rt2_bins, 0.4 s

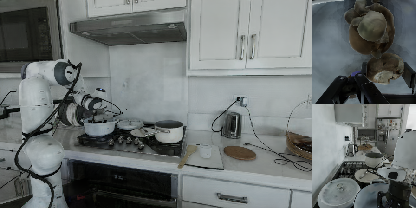R 332 473 73, -4 36 -93, -99 -11 0, 54. Camera 52 -815 476, 54 83 -16, 84 -55 -1

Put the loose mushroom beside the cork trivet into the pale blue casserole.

0 128 128 127 128 128 128 60
